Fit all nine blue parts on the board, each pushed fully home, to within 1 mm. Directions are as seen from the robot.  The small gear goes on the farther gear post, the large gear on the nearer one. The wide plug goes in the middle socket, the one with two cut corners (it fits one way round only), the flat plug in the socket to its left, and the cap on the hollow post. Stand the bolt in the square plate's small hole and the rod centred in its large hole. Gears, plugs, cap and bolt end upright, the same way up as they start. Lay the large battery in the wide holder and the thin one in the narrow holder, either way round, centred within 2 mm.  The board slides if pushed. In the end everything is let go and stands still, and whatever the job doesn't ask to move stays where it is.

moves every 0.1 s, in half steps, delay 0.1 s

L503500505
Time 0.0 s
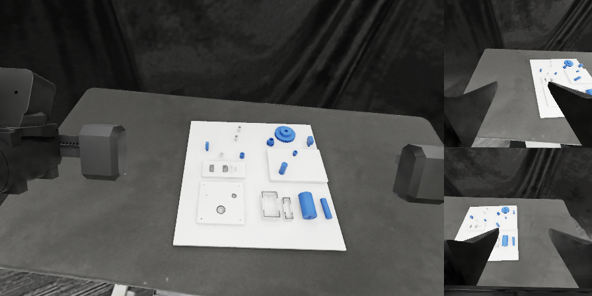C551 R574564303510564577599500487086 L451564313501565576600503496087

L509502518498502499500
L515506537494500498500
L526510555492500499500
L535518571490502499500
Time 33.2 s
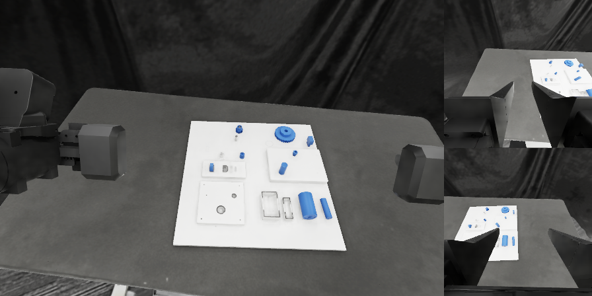C551 R574565304510564576599500487086 L451564313501565576600503496030

hold
R495514509496500501500
R482550530486498504500
R462596551472494508500
R446640560460494508500
R431668555453492503500
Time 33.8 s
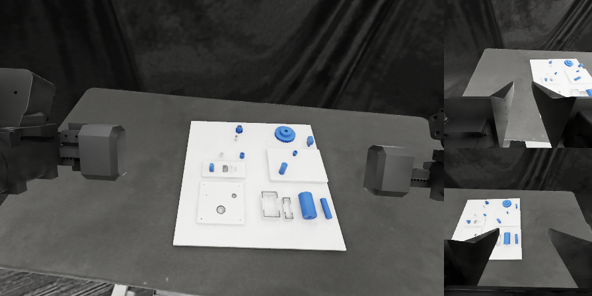C551 R566586313505579561600501491086 L451564313502565576600503496030

R427676541453494501500
R432666521456494498500
R446636505465496497500
R465588497478498497500
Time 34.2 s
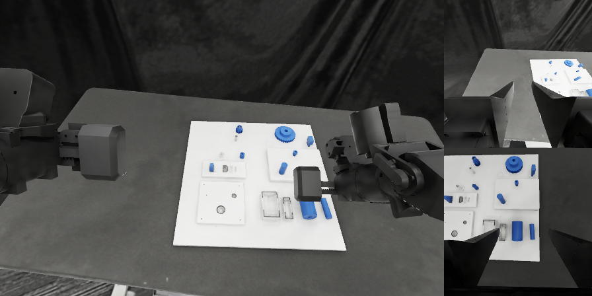C551 R554615317504592539600498495086 L451564313502565576600503496030

R487534500492500497500
R497506501
hold
hold
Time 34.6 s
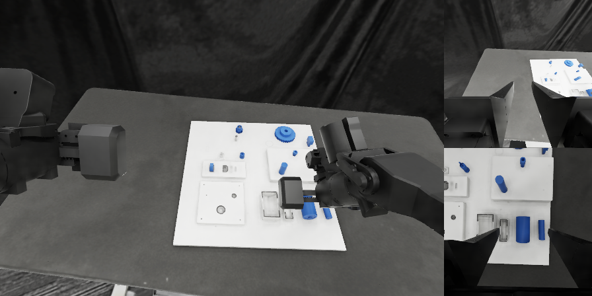C551 R552619317505593535600497495086 L451564313502565576600503495030

hold
R500500500500500500462
R500502500499500502462
R500512500499500502475
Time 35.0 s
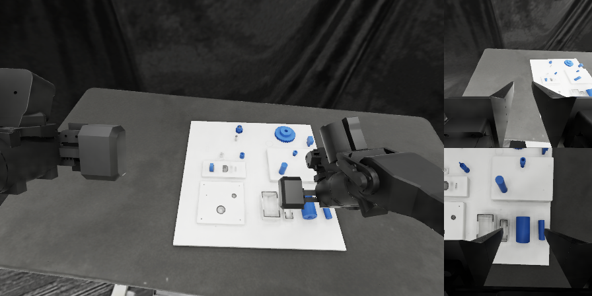C551 R552619317505593535600497495051 L451564313502565576600503495030

R500522500
R500518500500500500510
R500516500
R501518498
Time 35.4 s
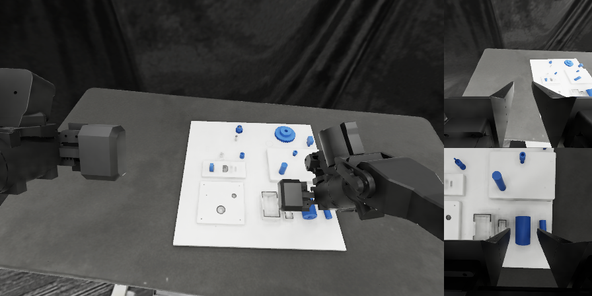C551 R553622317505593536600497494047 L451564313502565576600503495030

R501518498
R501516498
R501516498
R500516500
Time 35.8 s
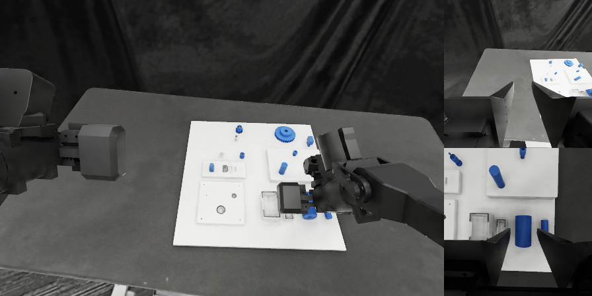C551 R553626317505593536600497494047 L451564313502565576600503495030

R500512500
R500510500
R500510500
R501508498
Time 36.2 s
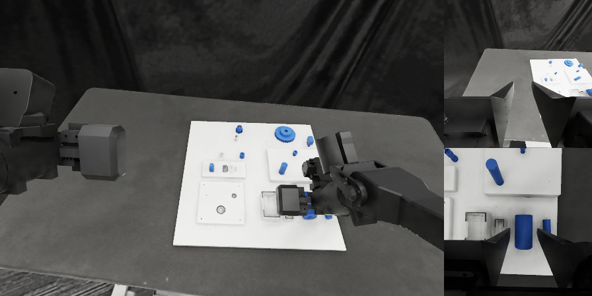C551 R553628317505593536600497494047 L451564313502565576600503495030

R501508498498500499495
R500508500498500499495
R497506501500500500479
R500502500500500500486
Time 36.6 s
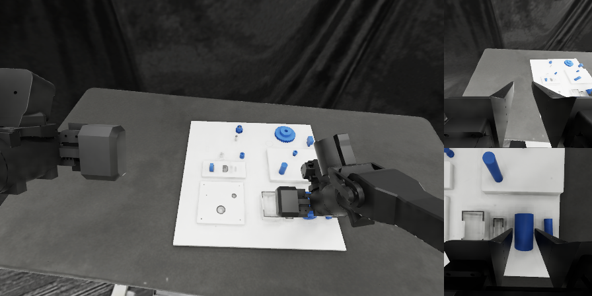C551 R553629317505593535600497494032 L451564313502565576600503495030

R500500500500500500491
R500500500500500500494
R500496500500500500494
R500496500500500500494
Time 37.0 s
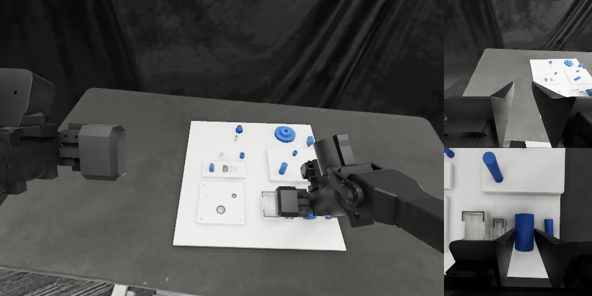C551 R553629316505594535600497494030 L451564313502565576600503495030

R500490500500500500504
R501484503
R500480500
R499478502
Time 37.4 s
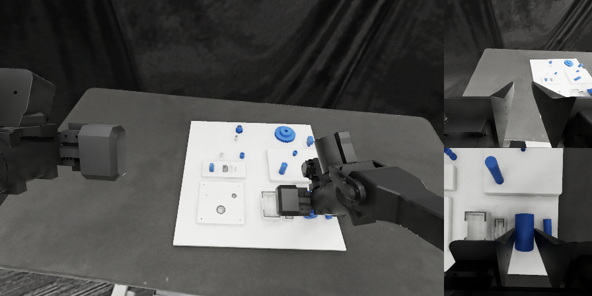C551 R553627316505594535600497494030 L451564313502565576600503495030

R500488500
R500494500
hold
hold
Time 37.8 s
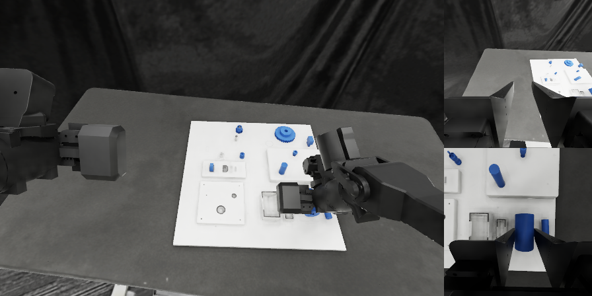C551 R552625317505594535600497494030 L451564313502565576600503495030

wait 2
R473496504
R413484509499502502500
R362474509
R374478498
R442490497
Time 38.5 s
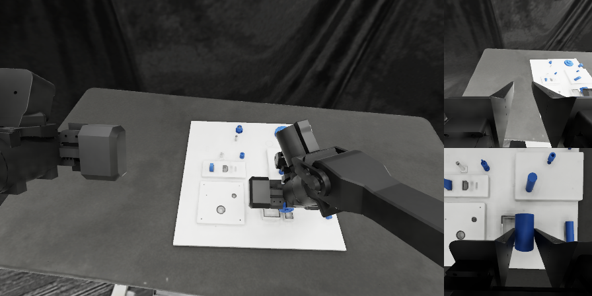C551 R530621317504594535600498494030 L451564313502565576600503495030

R491500501
hold
hold
hold
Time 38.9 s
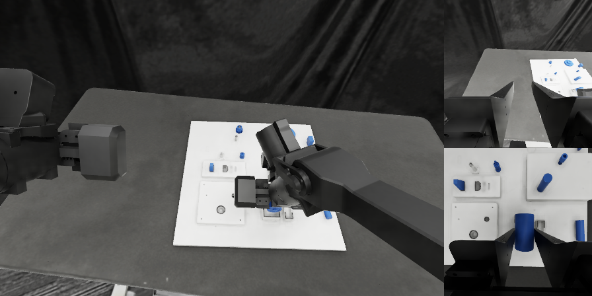C551 R530621318505594535600498493030 L451564313502565576600503495030

hold
R502504501
R500506500
R498510499
R499512497
R498510499
R500508500
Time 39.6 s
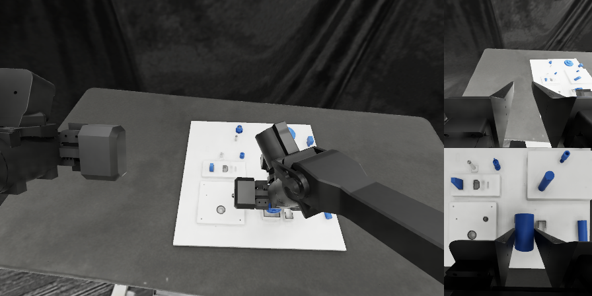C551 R530623318505594535600497493030 L451564313502565576600503495030

R498506499
R500506500
R501508498
R503508499
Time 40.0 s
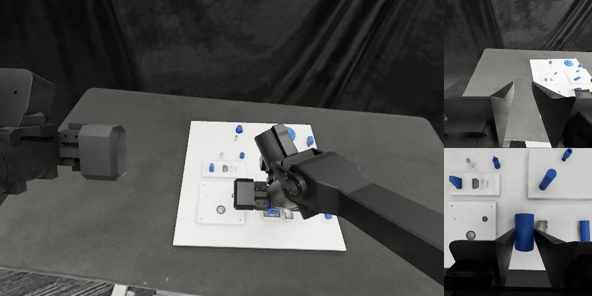C551 R530624317505594535600497493030 L451564313502565576600503495030

R500506500
R500506500
R500508500
R500508500
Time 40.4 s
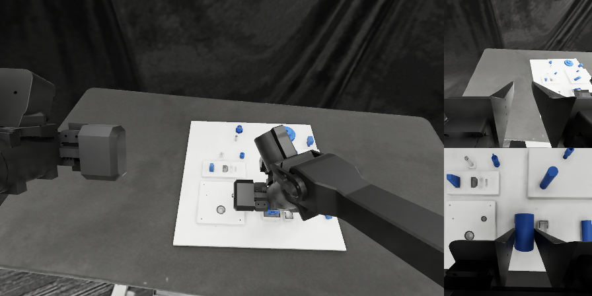C551 R530625317505594535600497493030 L451564313502565576600503495030

R498504499
hold
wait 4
R502506501
R501510498
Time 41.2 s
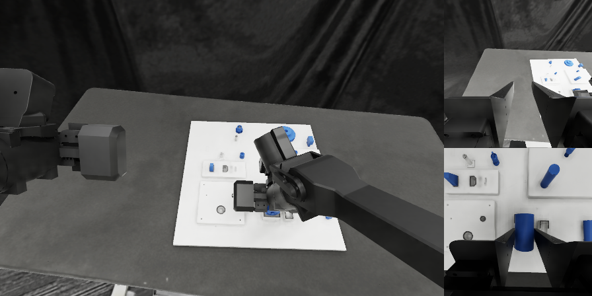C551 R530626317505594535600497493030 L451564313502565576600503495030

R503510499
R502510501
R499506502
hold
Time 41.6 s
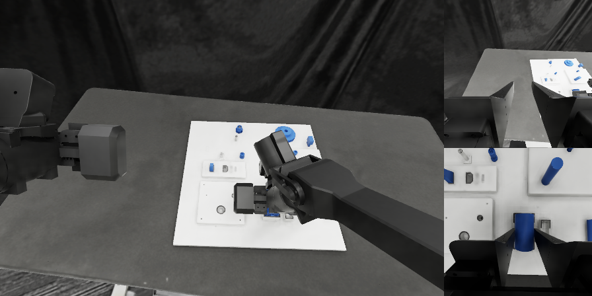C551 R530628317505594535600497493030 L451564313502565576600503495030

R500498500502502501514
R498500499500500500511
R500500500500500500508
hold
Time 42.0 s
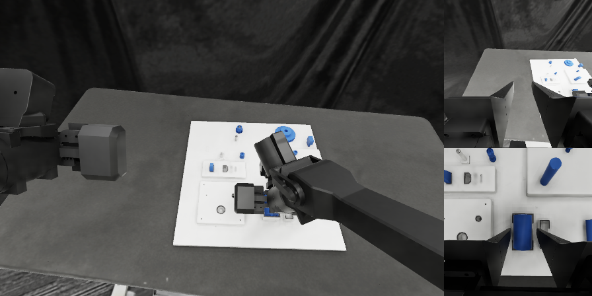C551 R531628317505593535600497493039 L451564313502565576600503495030

hold
hold
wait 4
R500486500
R500476500
